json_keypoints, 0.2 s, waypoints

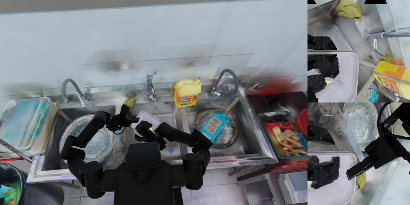R 333 39 147, 52 51 -69, 76 -64 10, 47. L 449 51 147, 45 -46 -77, -64 -77 9, 10. Camera -118 -50 1254, 53 -3 -84, -8 -100 -2
{"right": {"points": [270.8, -21.7, 229.7, 307.3, 60.8, 143.7, 358.4, 17.7, 150.3]}, "left": {"points": [395.2, 106.4, 239.1, 439.5, 39.6, 148.6, 458.8, 62.8, 146.0]}}

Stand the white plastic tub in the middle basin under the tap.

{"right": {"points": [269.9, -22.6, 228.6, 305.8, 60.4, 142.6, 358.0, 16.4, 149.4]}, "left": {"points": [395.3, 105.7, 239.1, 442.5, 42.2, 148.4, 455.3, 57.4, 146.6]}}
